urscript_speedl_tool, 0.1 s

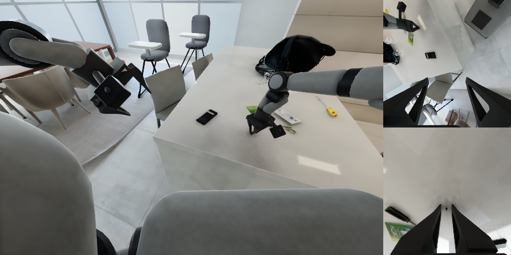R 291 447 417, -1 100 1, -93 0 -38, 21. L -147 194 295, 43 86 28, -69 51 -51, 79. Base. Camera 459, 0 71 71, 100 0 0

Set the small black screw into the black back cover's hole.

speedl(in_tool([0.000, 0.000, 0.000, 0.00, 0.00, 0.00]), a=5) # right
rq_move(212) # right
speedl(in_tool([0.000, 0.000, 0.000, 0.00, 0.00, 0.00]), a=5) # left
rq_move(30) # left
set_base([0.000, 0.000, 0.00])
